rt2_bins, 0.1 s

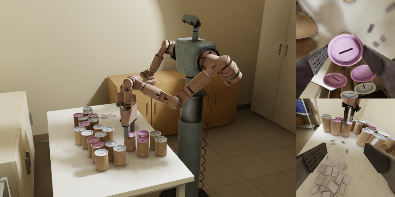R 453 -102 126, 21 91 -35, 97 -16 19, 82. L 520 187 109, 0 0 -100, -67 -75 0, 71. Camera 935 1683 905, -32 -88 -34, -94 34 0

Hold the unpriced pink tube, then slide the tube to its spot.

0 128 128 128 128 128 128 1 128 128 128 128 128 128 73
